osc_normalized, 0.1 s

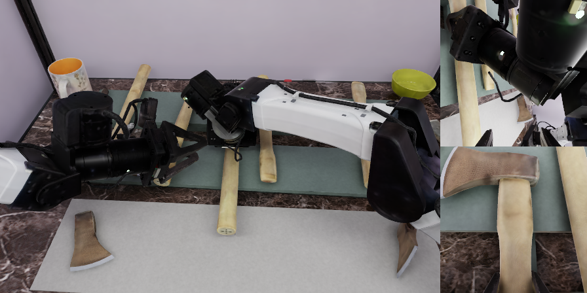R 442 30 51, 67 -5 -74, -2 -100 4, 29. L 274 95 164, 46 -84 -29, -11 -38 92, 42. Camera -120 30 562, 71 4 -70, 5 -100 -1

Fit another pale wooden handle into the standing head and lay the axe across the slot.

[-0.003, -0.002, 0.002, 0.000, 0.000, 0.000, 0.08, -0.060, -0.061, 0.026, -0.119, 0.066, -0.045, 0.09]
